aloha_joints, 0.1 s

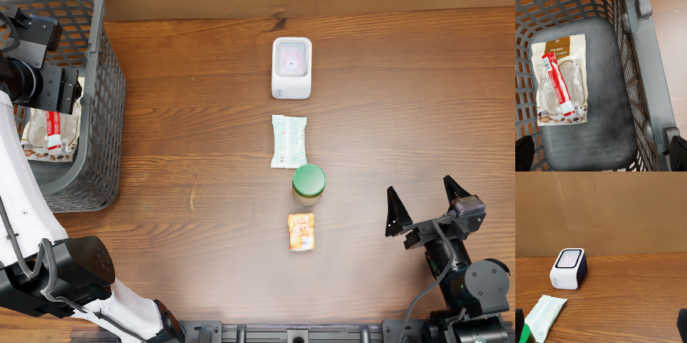R joints 8 1 0 -3 -5 8, 241 -202 203, 97 22 -3, 22 -96 -16, 101. L joints 24 105 121 -79 7 34, 392 403 316, 47 9 -88, -17 -97 -19, 83. Camera 24 34 915, 34 5 -94, 0 -100 -5
[0.419, 1.834, 2.116, -1.371, 0.116, 0.602, 0.81, 0.132, 0.010, -0.001, -0.044, -0.094, 0.131, 0.99]

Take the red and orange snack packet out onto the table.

[0.492, 1.913, 2.195, -1.345, 0.094, 0.556, 0.81, 0.132, 0.010, -0.001, -0.044, -0.094, 0.131, 0.99]
